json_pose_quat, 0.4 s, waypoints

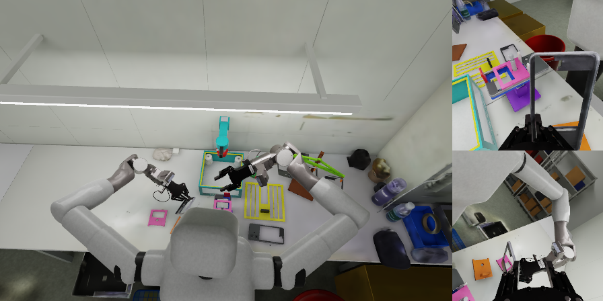R 304 -23 389, -39 88 -25, 57 45 69, 43. L 325 127 182, -39 -79 -48, -87 48 -8, 6. Camera -126 -46 1235, 57 1 -82, 3 -100 1
{"right": {"position": [0.304, -0.023, 0.389], "rotation": [0.343, -0.140, -0.778, -0.507], "gripper": 0.043}, "left": {"position": [0.325, 0.127, 0.182], "rotation": [0.422, 0.420, -0.750, 0.289], "gripper": 0.006}}

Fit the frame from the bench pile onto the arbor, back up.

{"right": {"position": [0.297, -0.002, 0.414], "rotation": [0.345, -0.090, -0.774, -0.524]}, "left": {"position": [0.315, 0.083, 0.211], "rotation": [0.503, 0.434, -0.671, 0.330], "gripper": 0.000}}
